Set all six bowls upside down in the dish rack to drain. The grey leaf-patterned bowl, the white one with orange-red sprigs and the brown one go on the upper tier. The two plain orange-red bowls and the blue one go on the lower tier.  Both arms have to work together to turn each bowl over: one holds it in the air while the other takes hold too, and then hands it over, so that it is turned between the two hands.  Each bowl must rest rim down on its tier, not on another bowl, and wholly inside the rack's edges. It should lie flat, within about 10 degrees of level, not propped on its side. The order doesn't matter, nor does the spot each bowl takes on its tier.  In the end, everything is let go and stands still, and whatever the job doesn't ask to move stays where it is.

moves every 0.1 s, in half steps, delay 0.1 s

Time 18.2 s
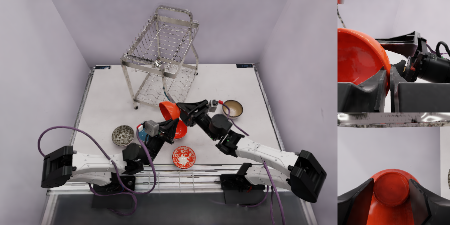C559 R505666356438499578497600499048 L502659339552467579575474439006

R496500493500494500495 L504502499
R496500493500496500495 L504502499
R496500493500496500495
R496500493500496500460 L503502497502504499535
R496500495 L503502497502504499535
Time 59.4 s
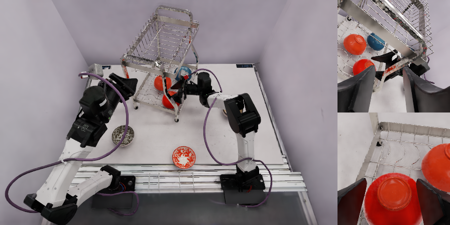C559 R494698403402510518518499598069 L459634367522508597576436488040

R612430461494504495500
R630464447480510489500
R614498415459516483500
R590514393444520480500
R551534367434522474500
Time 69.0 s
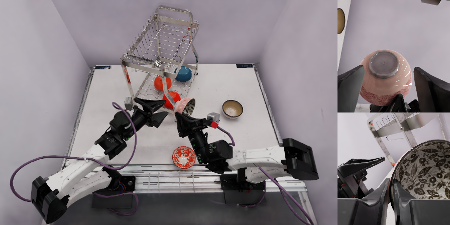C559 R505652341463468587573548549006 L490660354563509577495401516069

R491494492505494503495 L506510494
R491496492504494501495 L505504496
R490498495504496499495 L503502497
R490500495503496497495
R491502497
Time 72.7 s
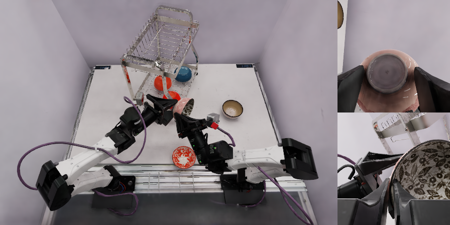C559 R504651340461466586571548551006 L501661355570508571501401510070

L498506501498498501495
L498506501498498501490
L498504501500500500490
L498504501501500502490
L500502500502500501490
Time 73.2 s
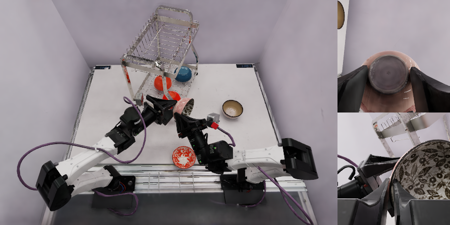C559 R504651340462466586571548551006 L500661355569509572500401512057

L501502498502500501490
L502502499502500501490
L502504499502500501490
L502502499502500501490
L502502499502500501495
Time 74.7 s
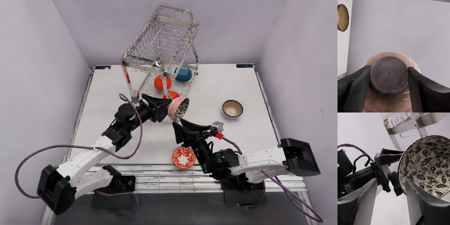C559 R506652328454464582568545558040 L492662360570509571502401511052

R527640492502506405500 L449342511536504493490
R514660504506504389500 L456298505548502494490
R507674515505498381500 L460278500561496500490
R503686518502492378500 L461286502565488507490
R510688520488482380500 L460308519571474526490
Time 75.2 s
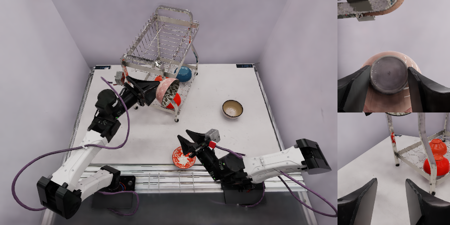C559 R508670326440488579579505561040 L483630363569487571500402482052

R517680516475476386500 L457326538573460540490
R530660508457474400500 L454360562570446558490
R542650500446474412500 L450384576567436569490
R552642492430478421500 L445434594557430589490
R560632484422484430500 L441476606547426605490
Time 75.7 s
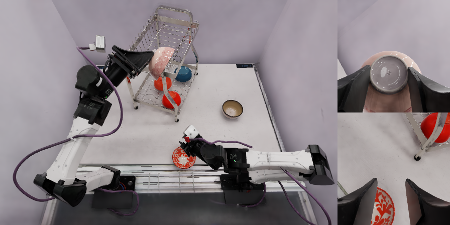C559 R510691331434538565563480575040 L479600371560472575536426443052

R564620476412490437500 L438522611530430618490
R568608469408496445500 L436554612518434626490
R570594468405504450500 L443564595507446617490
R567578467405510456500 L447564579501456604490
R558562472415512463500 L456546549498468576490
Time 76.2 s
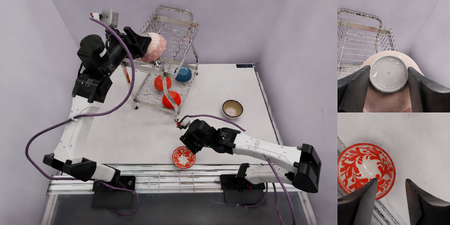C559 R518709331454583530560505580040 L473605391546496589587479455052

R553552475427514468500 L466522527499478551490
R544536478448512474500 L471500509503484529490
R535524483464510480500 L477482499506488513490
R529514487479506486500 L480476496506492505490
R524510490488504489500 L482474495506492500490
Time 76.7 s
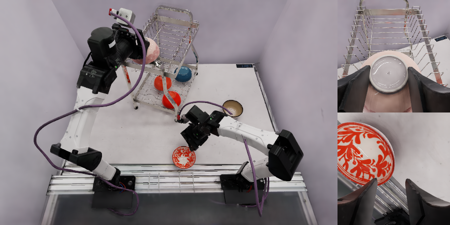C559 R522715330465594503566523572040 L471611395540508591592499460052

R524508495495504489500 L484472495506494498490
R522508497496504489500 L484472496508494498490
R521510500498504488500 L486474496505494496490
R521510500499504490500 L491484499503496497490
R519510500499504490500 L495490497
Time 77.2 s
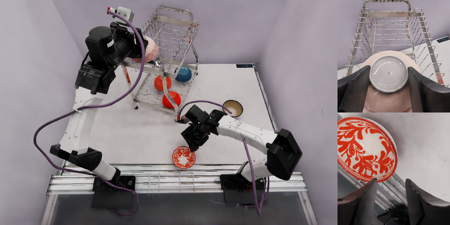C559 R522715329465594500566524571040 L470608394539506592592500461052

R518508503501504491500
R513506502502502493500
R509506503
R507504502
R504504501
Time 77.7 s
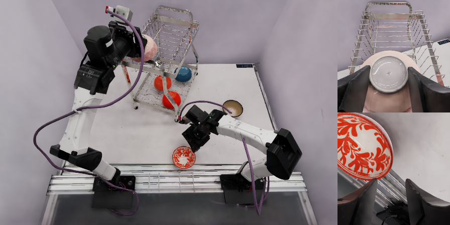C559 R524715329469595501568522570040 L469607394538505592593500462052

R502504499
R501504498
R501504498
R501502498
hold
hold
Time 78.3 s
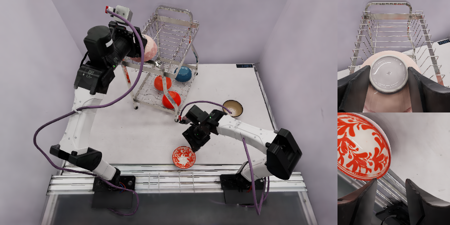C559 R525716329469595501568521570040 L469607394538505592593499462052

hold
R489506504501502504500 L503504510
R478512511504502505500 L506508519499500502490
R470532511504502505500 L517508547
R462548514504502505500 L526508571
R465554509 L530510583
R468550506501498504500 L529516581502498501490
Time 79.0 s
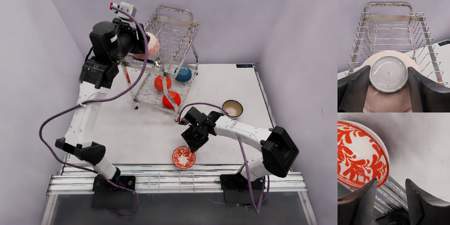C559 R523723330470595500570522569040 L473609403538506592593499462052

R473534506 L528528577
R476524505503498503500 L528528577508498500490
R480512502 L529526579510500499490
R484506501 L530532585510500499490
R486502502 L530538585508500500490
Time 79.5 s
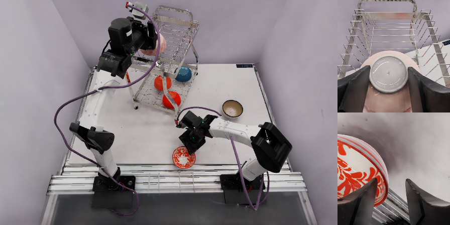C559 R521728330470595500569522569040 L479620418538510592593499462052

R489500504 L530538583508500500490
R490500503 L525524574512498498490
R490500501 L521506567514498498490
R492500500 L517490555516498497490
R492500502 L515482548517500495490
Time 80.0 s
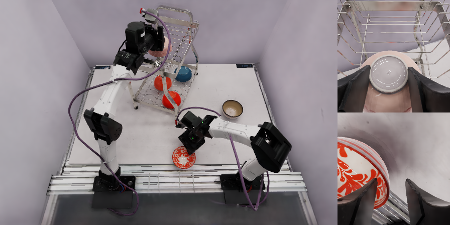C559 R520728330470595500569522569040 L485634432537514592593499462052

R496500501 L509482535515500495490
L506484527512500498490
L502486520510498499490
L500488515508498500490
L497488509506498500490
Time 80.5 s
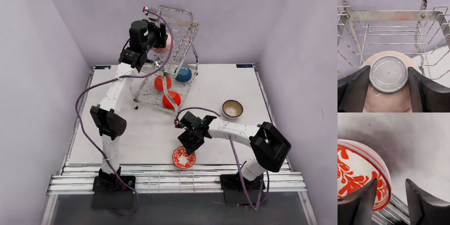C559 R520728330469595501569522569040 L487634437538510592593499462052

L498488507506500500490
L498488507506500500490
L498488507506500500490
L498488507506500500490
L497490505
L495490504
L496490501
L496494499
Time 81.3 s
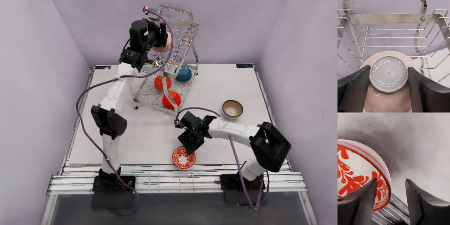C559 R520728330469595501569522569040 L487633438538508592593500462052

L496496499
L498496499
hold
hold
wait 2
R500498500500500500460 L499500498498500501519
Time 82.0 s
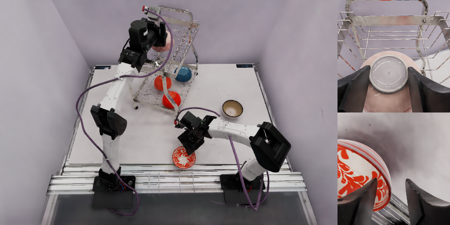C559 R520728330469595501569522569040 L486633438537507593593500463052

R501498502500500500460 L499502496498500501519
R500498500500500500475 L496482487500500500518
R503500503502500499494 L492474480
R504498501502500499494 L488466468498500501500
R506494500502500499494 L485466459
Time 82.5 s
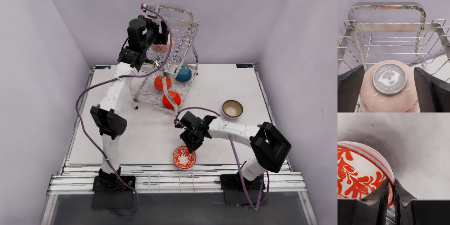C559 R519727330468595500569523569006 L486624436537500593593500463069

R510476497499500498494 L483490453490500503500
R515458493499500496494 L481496445487500504500
R508416498504498505495 L472484423488500502500
R497378505509496516495 L469468405489500499500
R474336523526492544495 L464458375490502495500
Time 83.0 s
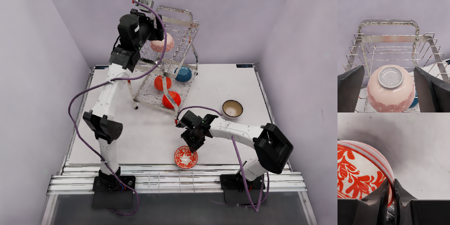C559 R521721329470595501569521569006 L481613425537496593593500463069

R459314538540488567495 L463448352492506488500
R461322543549482579495 L471472337489510478500
R460332546556478585495 L480492334487512471500
R455340551566474586495 L495526349481516464500
R455346550574472584495 L513544364479520460500
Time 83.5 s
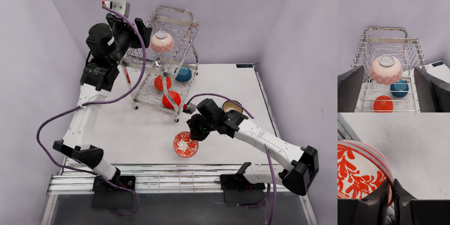C559 R518692337435572525557523579006 L471597392539486591591490460070

R457342551585470580495 L523568384474524456500
R458328555596470581495 L531586396470528451500
R465322557605472576495 L539600410461532443500
R473318554612474570495 L546610417455536434500
R479334546604480558495 L554622431445540429500
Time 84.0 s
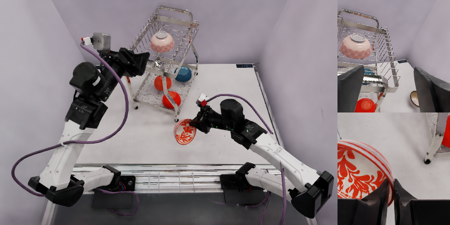C559 R516674347413528541544504590006 L472606367546480586577460450070

R486348536596484548495 L561636441436544428500
R492374521576488537495 L568650450424546423500
R497398511559490528495 L571658453416550419500
R497420503542492521495 L574672454406550420500
R498438499532492515495 L571676457401548422500
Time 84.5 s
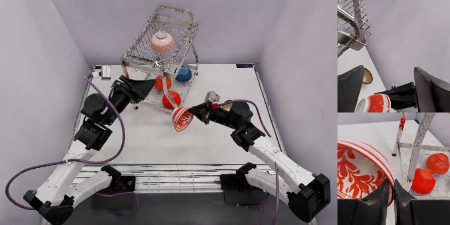C559 R515661353409499542541480589006 L480631356559486580536416459070

R497450497525494513495 L564664464407542435500
R498458499520494511495 L557654468413536447500
R498462501517496509495 L541618477433526464500
R498462501517496509495 L532594482447520477500
R500464500517498507495 L522566489465514488500
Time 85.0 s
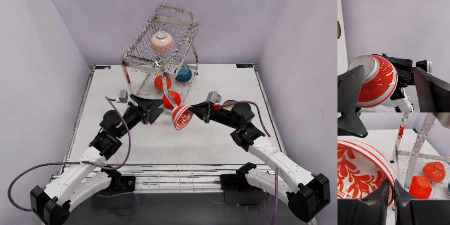C559 R514659352408495540540477589006 L488653351570497572501400495070

R500468500515498508495 L519552492474510496500
R500476500510498505495 L515550493479508500500
R500484500506500505495 L513550496480506504500
R500492500 L514554498481506506500
L514556498481506508500
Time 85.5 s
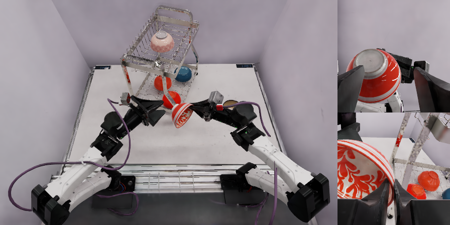C559 R514655352408489538540473588006 L488653350571496570496400498070

L512550498483504507500
L508540500487502506500
L504528501489502505500
L501516502495500504500
L499506502
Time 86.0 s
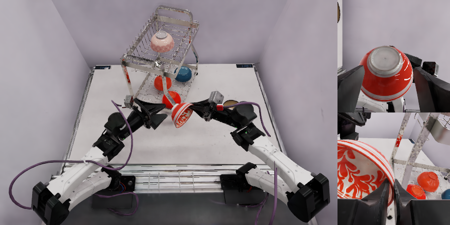C559 R514655352408489538540473588006 L490660349573502568498400506070

hold
hold
hold
hold
L505492503504500501500
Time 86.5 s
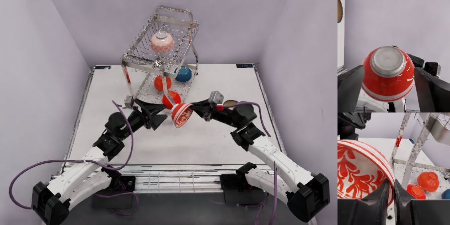C559 R514655352408489538539473588006 L490660349573503568499400506070

L511488507508502500500
L525492520511504501500
L537490532513504502500
L544486528513504502500
L546474519515504502500
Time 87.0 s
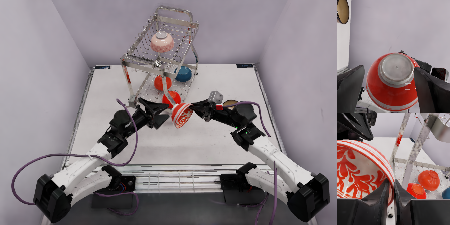C559 R515655352408490538540473588006 L495667354574510567504401511070

L536454501518502497500
L525440492520502492500
L513442496520500492500
L511446495519502492500
L511448495519504492500
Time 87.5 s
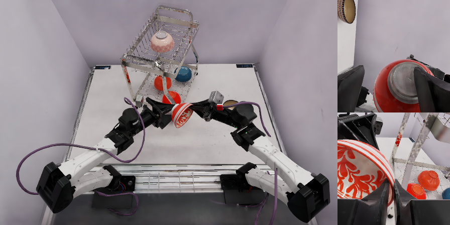C559 R515655352408490539540473588006 L499669354574512566506401511070

L509450495517504493500
L510450493517504493500
L510450493517504493500
L508454493515504493500
R501504502 L508462491513506494500
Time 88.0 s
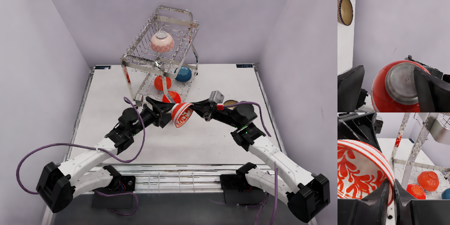C559 R515654352408489538540473588006 L499666355573509567505400508070

R499508502 L506476492509506495500
R499508502 L505488490503506497500
R499508502 L504500493
R501506502 L494510508496496501500
R501504502 L491514511495494504500
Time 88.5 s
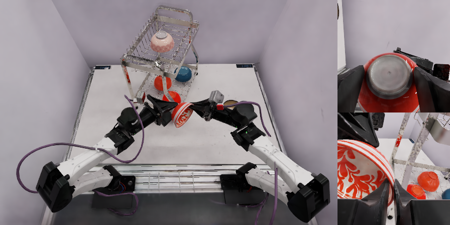C559 R515654352408489538540473588006 L501660352577502564502400501070

R501504502 L491514511495494504500
R500504500 L494514508495496504500
R500504500 L494514508494496502500
L494514508494496502500
L495514506494496502500
L495512506496496501500
L497510503
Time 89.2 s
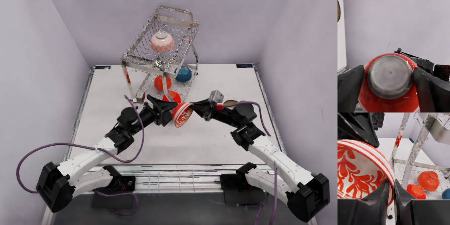C559 R514655352408490539540474588006 L501661352577503564502400502070

L499508502
L499508502
L498508501
L498506501
L500506500
L500506500
